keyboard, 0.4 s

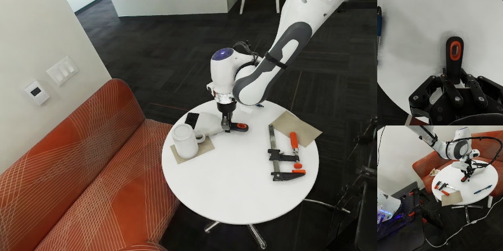R 41 686 610, 0 100 0, -29 0 -96, 38. Camera 703, -14 72 68, 98 19 0

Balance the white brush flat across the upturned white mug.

> d1 r14 w2 x38
